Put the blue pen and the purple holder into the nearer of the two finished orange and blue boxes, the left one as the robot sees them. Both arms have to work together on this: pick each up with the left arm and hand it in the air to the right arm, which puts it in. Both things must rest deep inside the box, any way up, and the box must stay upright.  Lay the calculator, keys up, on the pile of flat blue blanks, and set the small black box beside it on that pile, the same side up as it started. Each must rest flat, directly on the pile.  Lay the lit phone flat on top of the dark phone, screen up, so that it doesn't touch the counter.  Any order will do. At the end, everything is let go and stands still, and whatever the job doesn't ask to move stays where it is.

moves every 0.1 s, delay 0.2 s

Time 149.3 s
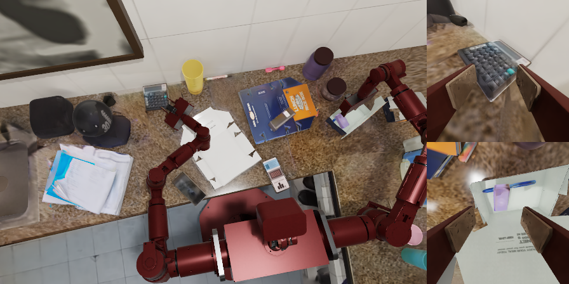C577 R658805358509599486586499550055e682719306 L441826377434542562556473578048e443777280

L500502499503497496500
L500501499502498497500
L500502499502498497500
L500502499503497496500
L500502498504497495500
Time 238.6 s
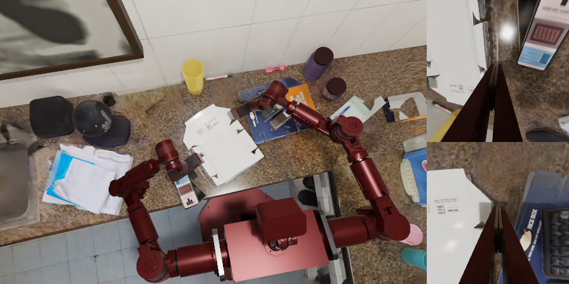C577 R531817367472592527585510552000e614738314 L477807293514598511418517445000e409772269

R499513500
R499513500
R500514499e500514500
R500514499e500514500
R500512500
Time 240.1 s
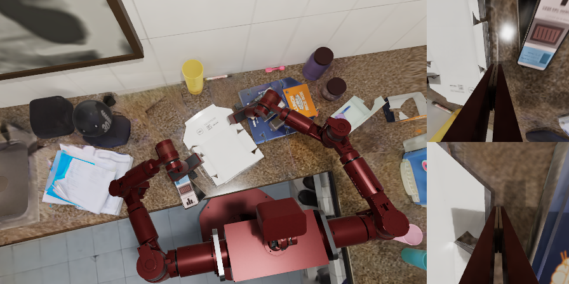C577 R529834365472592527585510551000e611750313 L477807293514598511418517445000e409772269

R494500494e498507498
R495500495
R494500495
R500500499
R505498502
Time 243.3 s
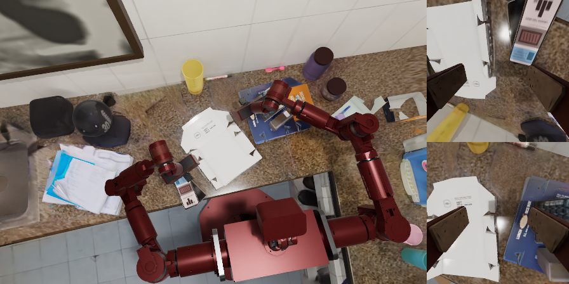C577 R531799358472592528585510552073e618732315 L473797290514598510418517445074e407767270

hold
hold
hold
hold
hold
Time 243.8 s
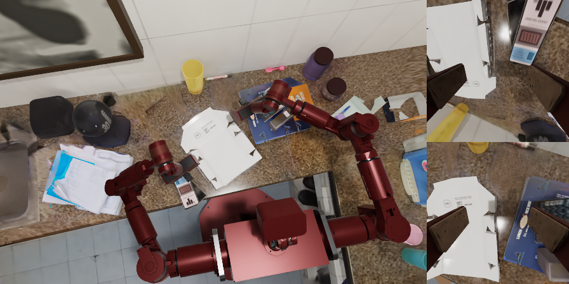C577 R531799358472592528585510552073e618732315 L473797290514598510418517445074e407767270

hold
hold
hold
hold
hold
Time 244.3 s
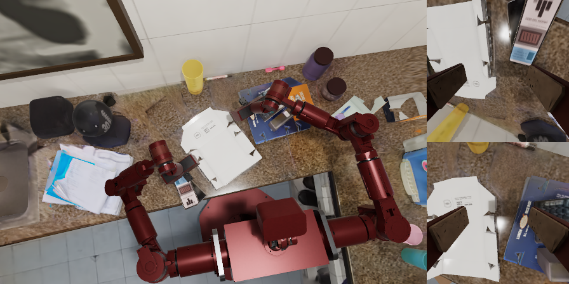C577 R531799358472592527585510552073e618732315 L473797290514598510418517445074e407767270

done
